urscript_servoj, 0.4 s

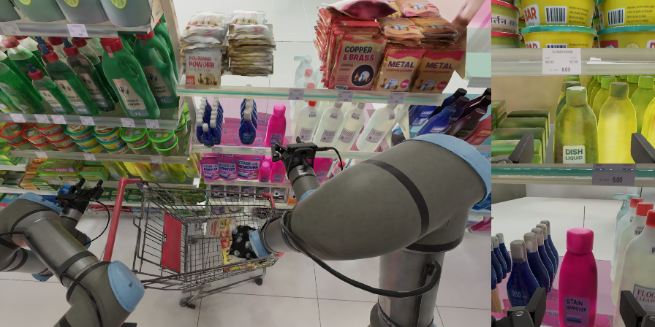R joints -61 -121 -132 59 70 5, 634 -209 -107, 97 14 -21, 14 -99 0, 68. L joints -30 -185 -71 69 28 5, 645 695 -463, 100 -4 -3, -4 -100 1, 87. Camera 73 -89 511, 59 3 -81, 5 -100 0
servoj([-1.0581, -2.1079, -2.3072, 1.0233, 1.2260, 0.0851]) # right
rq_move(57) # right
servoj([-0.5202, -3.2274, -1.2312, 1.2070, 0.4947, 0.0891]) # left
rq_move(3) # left

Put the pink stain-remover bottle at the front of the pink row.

servoj([-1.0770, -2.1380, -2.2416, 0.9911, 1.2438, 0.0790]) # right
rq_move(56) # right
rq_move(1) # left
